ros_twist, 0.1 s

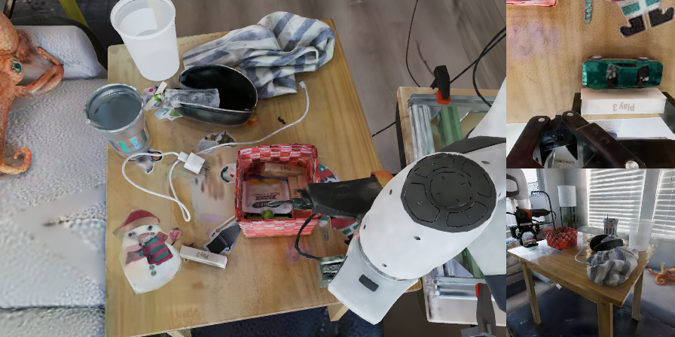R 303 280 16, 0 0 -100, -99 -17 0, 75. Camera 452 415 660, 3 -45 -89, -100 -5 -1

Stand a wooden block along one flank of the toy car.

twist: {linear: {x: 0.000, y: 0.000, z: 0.000}, angular: {x: 0.00, y: 0.00, z: 0.00}}
gripper: {position: 0.034}
